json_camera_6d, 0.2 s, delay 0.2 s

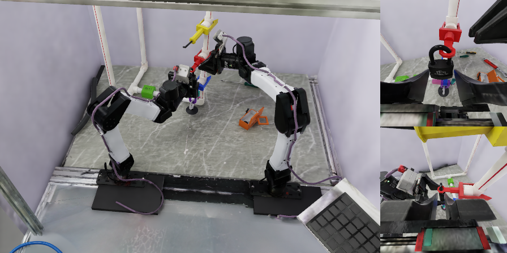R 48 -246 1357, -92 -19 35, 38 -66 65, 20. L -3 -193 1444, 38 -72 58, 92 27 -27, 69. Camera 1165, -1 -68 -74
{"right": {"position": [0.048, -0.246, 1.357], "rotation": [-0.108, -0.726, -0.679, 0.379, -0.662, 0.647], "gripper": 0.020}, "left": {"position": [-0.003, -0.193, 1.444], "rotation": [-0.038, -0.639, -0.768, 0.922, 0.273, -0.273], "gripper": 0.069}}

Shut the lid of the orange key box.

{"right": {"position": [0.051, -0.246, 1.356], "rotation": [-0.107, -0.726, -0.680, 0.380, -0.661, 0.647], "gripper": 0.023}, "left": {"position": [-0.004, -0.192, 1.442], "rotation": [-0.036, -0.640, -0.768, 0.923, 0.274, -0.272], "gripper": 0.069}}
